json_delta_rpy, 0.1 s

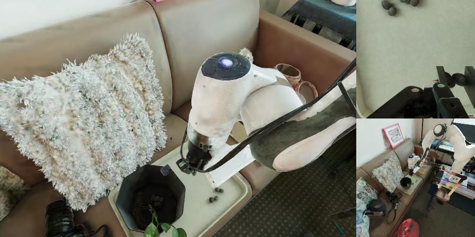R 533 144 172, 0 5 -100, 7 100 5, 23. Camera 381 338 697, 49 -39 -78, -60 -80 2

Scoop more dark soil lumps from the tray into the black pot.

{"arm": {"position": {"x": 10.9, "y": 27.3, "z": 1.8}, "rotation": {"roll": 0.1, "pitch": 0.0, "yaw": -1.6}, "grip": 0.00}}
